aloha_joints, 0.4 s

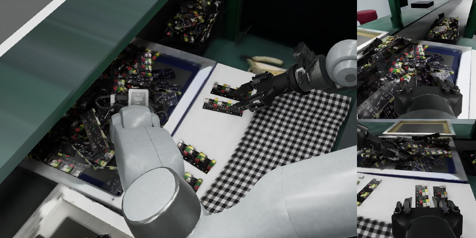R joints 82 -71 -154 120 14 -31 3, 380 -191 43, 75 16 -64, 21 -98 0, 54. L joints 5 -69 64 -59 -55 3 13, 587 -106 32, 39 -75 -54, -89 -45 -2, 39. Camera 149 550 889, 30 -56 -77, -88 -47 0
[0.091, -1.202, 1.116, -1.036, -0.957, 0.058, 0.235, 0.43, 1.437, -1.247, -2.688, 2.096, 0.250, -0.544, 0.048, 0.60]

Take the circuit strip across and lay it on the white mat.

[0.093, -1.202, 1.116, -1.035, -0.957, 0.052, 0.238, 0.00, 1.437, -1.247, -2.688, 2.096, 0.250, -0.544, 0.048, 0.63]
